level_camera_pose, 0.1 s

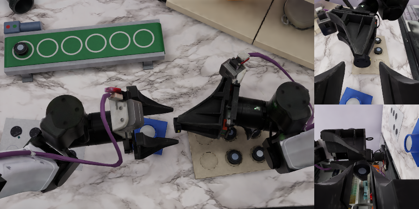R 62 723 242, -98 1 18, 1 100 -3, 30. L 32 716 229, 99 2 15, 15 0 -99, 55. Camera 853, 1 94 35, 100 -1 0
R515681311402501518501600497030 L508679307599502515515500401055

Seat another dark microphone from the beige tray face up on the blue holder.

R515681311402502519501600498018 L509679308599501517517500401056
